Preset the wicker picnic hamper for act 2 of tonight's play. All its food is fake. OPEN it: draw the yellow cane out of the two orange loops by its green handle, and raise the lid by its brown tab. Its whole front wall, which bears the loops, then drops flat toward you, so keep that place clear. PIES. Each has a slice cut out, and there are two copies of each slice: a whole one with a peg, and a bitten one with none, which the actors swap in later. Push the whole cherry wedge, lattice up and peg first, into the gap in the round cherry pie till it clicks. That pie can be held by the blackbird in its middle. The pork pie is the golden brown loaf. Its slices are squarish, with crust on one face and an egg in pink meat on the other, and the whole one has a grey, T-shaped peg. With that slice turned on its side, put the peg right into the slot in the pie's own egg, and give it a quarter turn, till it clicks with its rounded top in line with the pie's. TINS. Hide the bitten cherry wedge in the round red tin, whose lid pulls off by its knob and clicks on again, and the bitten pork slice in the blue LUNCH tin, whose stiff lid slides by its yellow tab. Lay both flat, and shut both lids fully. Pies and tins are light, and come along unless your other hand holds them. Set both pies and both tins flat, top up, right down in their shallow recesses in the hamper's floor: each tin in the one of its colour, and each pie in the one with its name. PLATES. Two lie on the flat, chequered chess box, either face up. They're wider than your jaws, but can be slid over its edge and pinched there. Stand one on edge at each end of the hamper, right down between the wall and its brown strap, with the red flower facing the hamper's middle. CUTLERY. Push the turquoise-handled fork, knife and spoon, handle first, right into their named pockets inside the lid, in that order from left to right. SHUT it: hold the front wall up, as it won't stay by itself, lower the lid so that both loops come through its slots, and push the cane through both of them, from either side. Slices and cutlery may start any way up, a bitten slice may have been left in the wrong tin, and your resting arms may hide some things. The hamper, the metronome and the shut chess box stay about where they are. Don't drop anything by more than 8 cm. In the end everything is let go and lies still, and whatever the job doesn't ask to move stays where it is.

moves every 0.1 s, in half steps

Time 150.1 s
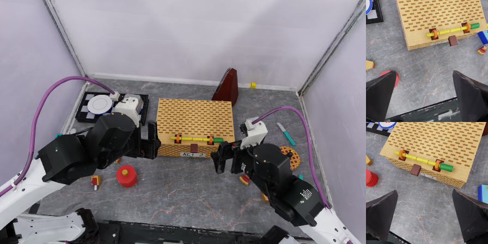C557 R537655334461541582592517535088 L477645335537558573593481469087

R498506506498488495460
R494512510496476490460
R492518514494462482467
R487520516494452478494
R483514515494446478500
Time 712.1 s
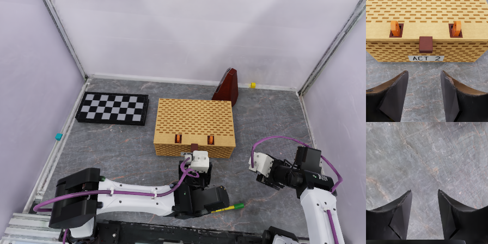C557 R579696330461579548534464587043 L515683334506524597600500494049

R445570367438448498500 L503510499
R444564379444460505500 L503510499
R434562382443460507500 L503510499
R428560381442458509500 L503510499
R409564376440452510500 L503510499
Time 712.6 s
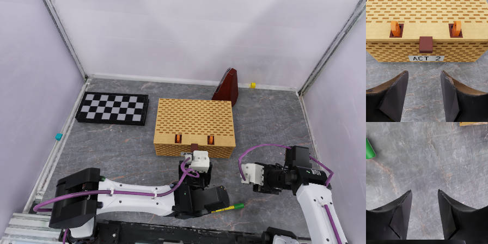C557 R573700324461587531509471595043 L515683334506524597600500494049

R425558382442466510500 L503510499
R430556382442470510500 L503508499
R449552388444480509500 L503504499
R444556384442478509500
R447556383444480509500
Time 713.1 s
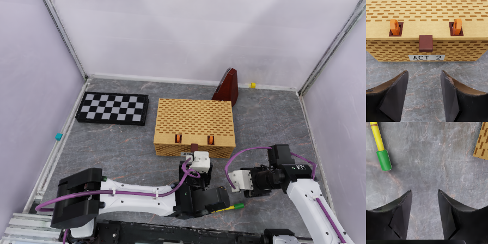C557 R563702321458589517490476597043 L515684334506524597600501494049

R449556382442482509500
R461554384445490507500
R471558386443494507500
R479560389446496506500
R481566388446496506500
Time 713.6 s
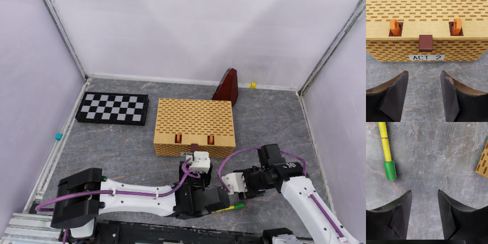C557 R558704320456589512483479596043 L515684333506524597600501494049

R485566385446498506500
R487566386448498505500
R488564389448500505500
R489564390448498505500
R491560390448500505500
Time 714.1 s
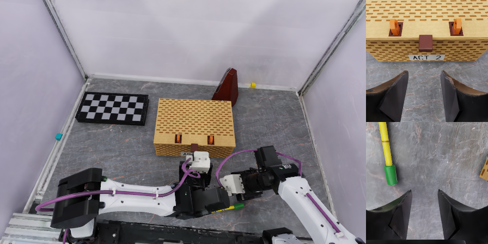C557 R557707320456589510482480596043 L515684333506525597600501494049

R492554388448500505500
R492550388448500505500
R493550387448498505500
R493550387448498505500
R494550385448498505500
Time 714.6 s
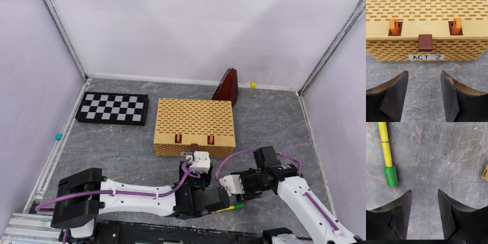C557 R557709318456589509482482597043 L515684333506525597600501494049

R493544391451498503500
R494528409459500505500
R498514432469500502500
R501506451478502502500
R503502462483500499500
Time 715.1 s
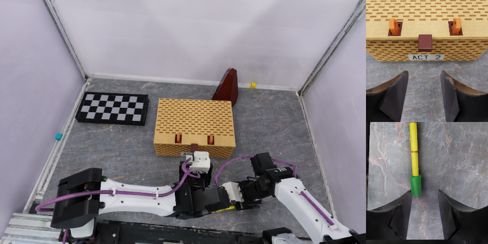C557 R556714309454588495482496598043 L515684333506525597600501494049

R505502472488500497500
R505500483493500497500
R503500493
hold
hold
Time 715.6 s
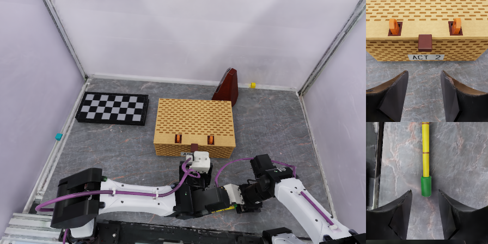C557 R556714305454588490482502598043 L515684333506525597600501494049

R502500505
R502500505
R502500505
R502500505
R502500505
R502500505
R502500505
R502500505
R500504506
R499510508
R498518506
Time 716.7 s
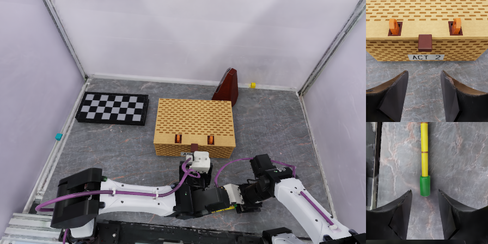C557 R556714306455589491482501598043 L515684333506525597600501494049

R498526504
R500524500
R499522502
R498520504
R499522502
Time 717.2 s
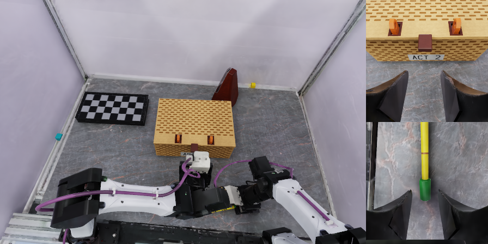C557 R556718306455589491482501598043 L515684333506525597600501494049

R499520502
R499518502
R498520504
R497516501
R497512501
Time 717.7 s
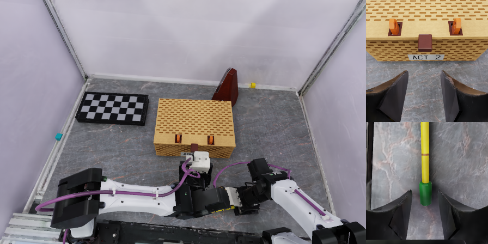C557 R556721305455589491482501598043 L515684333506525597600501494049

R499506502
R499504502
R500504500
R500504500
R501504498
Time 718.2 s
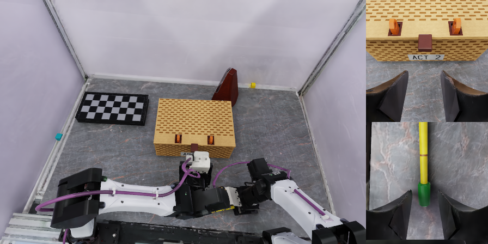C557 R556721306455589491482500598043 L515684333506525597600501494049

R501504498
hold
hold
hold
hold
R500500500500500500460
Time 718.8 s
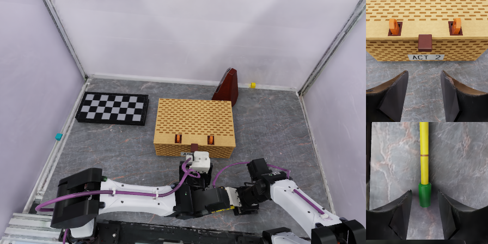C557 R556722306455589491482501598036 L515684333506525597600501494049

R500500500500500500460
R500500500500500500470
R500500500500500500483
R500500500500500500483
R500500500500500500483
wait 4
R502490496
R501482492496500498490
R510456491494498500490
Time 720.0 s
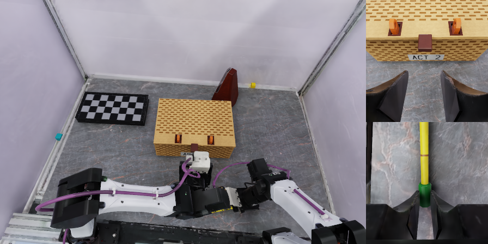C557 R556721305455589490482502598018 L515684333506525597600501494049

R521430491492498499490
R542408519
R557398541499498502490
R570402551499498502490
R574410550497496503490
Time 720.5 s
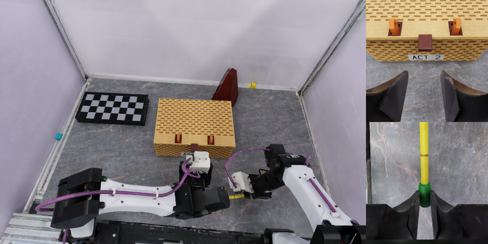C557 R565706314454589493488502599018 L515684333506525597600501494049

R572414551497496503490
R571414553497496503490
R566416560497498503490
R565418564497500503490
R555430562497502503490
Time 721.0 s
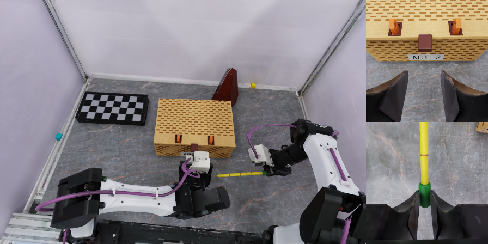C557 R579694328454588496493501600018 L515684333506525597600501494049

R546438556497502503490
R535448547497502503490
R525456554498504504490
R520462562501508503490
R513470557501508503490
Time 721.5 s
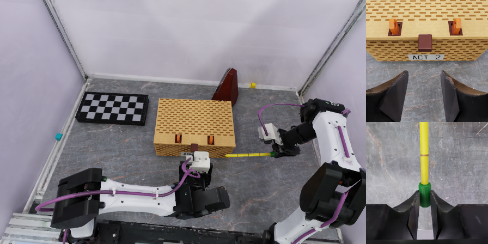C557 R587686344454589499496499600018 L515684333506525597600501494049

R500480556501510503490
R490488550500510504490
R485490541500510504490
R474494537502506505490
R471496533504506506490
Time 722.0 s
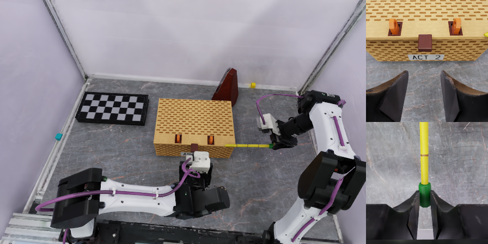C557 R587687352454589500501501600018 L515684333506525597600501494049

R470494531505504504490
R470492526507504505490
R471492523505502504490
R473490519505502504490
R477490514505502504490
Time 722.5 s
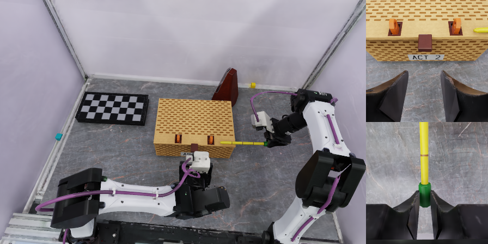C557 R583688354454589501503501600018 L515684333506525597600501494049

R476490512505502504490
R475490509505500504490
R475490507
R479490504
R484490502
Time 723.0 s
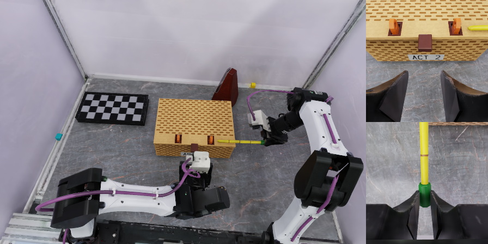C557 R581688356454589502503500600018 L515684333506525597600501494049

R487490501
R489490500
R489490500
R491490501
R494492500
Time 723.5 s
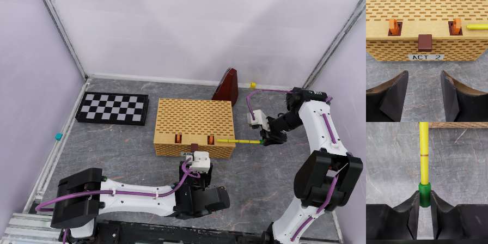C557 R580687356453588502503500600018 L515684333506525597600501494049

R496492498
R498492499
R499494497
R501496498
hold
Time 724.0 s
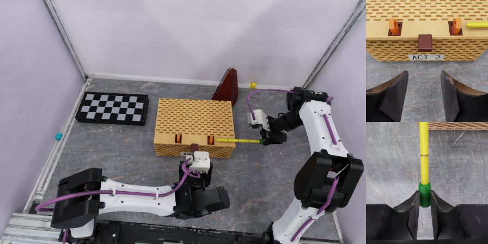C557 R579686356452588503503498600018 L515684333506525597600501494049

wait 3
R496502500
R491502501
R486502503498502499490
R481504503
R478502506
